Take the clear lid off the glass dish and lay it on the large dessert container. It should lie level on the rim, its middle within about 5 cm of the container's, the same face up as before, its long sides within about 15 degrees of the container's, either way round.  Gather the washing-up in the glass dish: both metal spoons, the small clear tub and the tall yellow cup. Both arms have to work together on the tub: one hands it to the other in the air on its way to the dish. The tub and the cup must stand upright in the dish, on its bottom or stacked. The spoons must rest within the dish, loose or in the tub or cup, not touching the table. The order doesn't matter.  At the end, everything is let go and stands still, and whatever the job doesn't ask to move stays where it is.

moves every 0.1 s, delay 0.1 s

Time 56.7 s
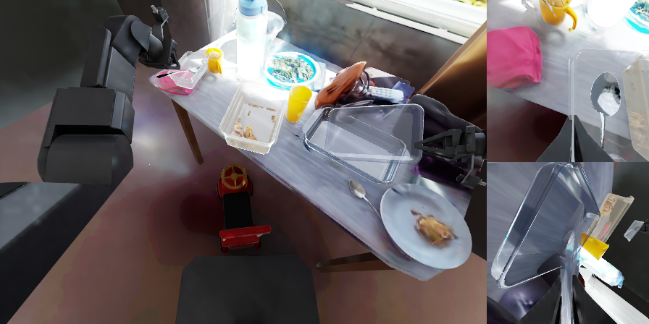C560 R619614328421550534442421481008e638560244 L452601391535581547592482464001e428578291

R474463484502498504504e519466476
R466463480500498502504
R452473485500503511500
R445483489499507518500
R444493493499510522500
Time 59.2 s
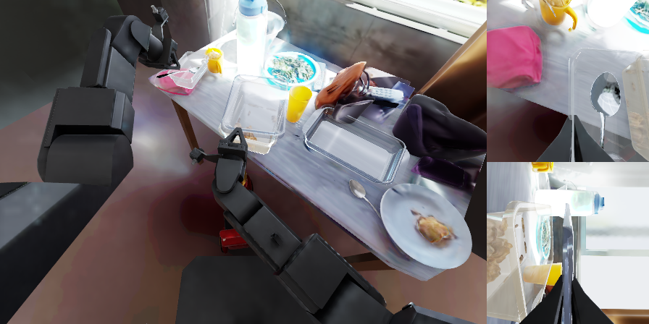C560 R497611338514499599499400500007e554613243 L452601391535581547592482464001e428578291

R499506504
R500503501
R501502501
hold
hold
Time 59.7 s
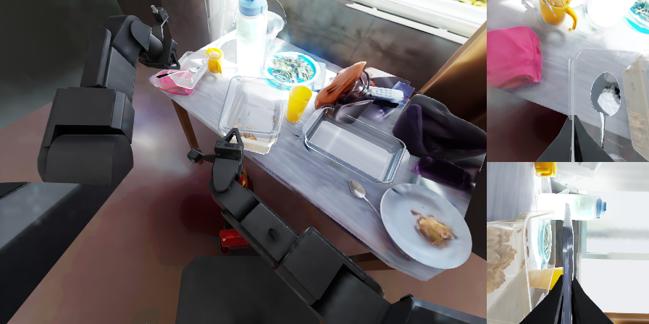C560 R496612339514500599499400501007e554612246 L452601391535581547592482464001e428578291

hold
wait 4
R499506501
R498512502500501501500
R498521503
R497526504e500496513
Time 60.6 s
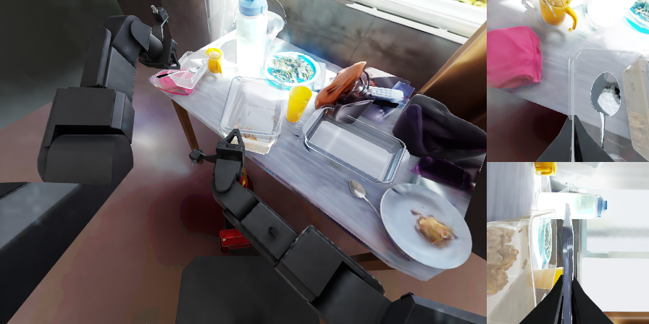C560 R497616340514499599500400499007e554612248 L452601391535581547592482464001e428578291

R496522503e501496514
R495513502
R501509500
R500506499
R500505499
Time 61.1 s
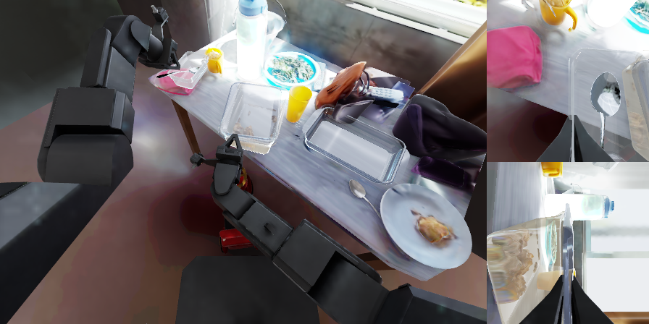C560 R496621341514499599501400499007e554611251 L452601391535581547592482464001e428578291

R500505499
R500505499
R500505499
R500505499
R500505499
R500504498498500500516
R500505497498500500516
R500504490498501500512
R499506482e506501495
